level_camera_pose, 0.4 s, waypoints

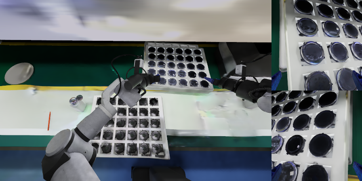R 454 591 373, -34 55 76, 91 39 13, 103. L 86 591 397, 44 54 72, 89 -39 -25, 103. Camera 740, 1 90 44, 100 -1 0
R614648343466555576591539513103 L522648349544554572589461475103

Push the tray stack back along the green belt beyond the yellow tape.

R613655345472552581592539507103 L522655351538551577590461481103
